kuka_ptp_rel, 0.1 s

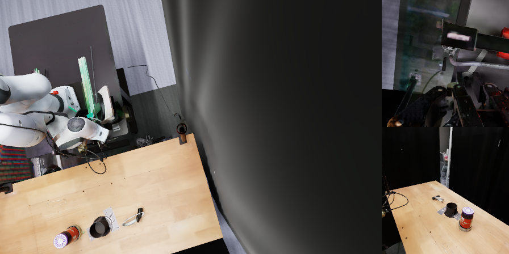R joints 19 13 11 -166 -81 175 6, 173 195 -5, 0 -3 -100, -97 -24 1, 18. Camera 452 654 1256, -18 4 -98, 21 98 0

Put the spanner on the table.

PTP_REL {A1 -1.59, A2 -0.96, A3 2.48, A4 -0.23, A5 6.75, A6 -0.39, A7 -5.24}
GRIP(0.0)
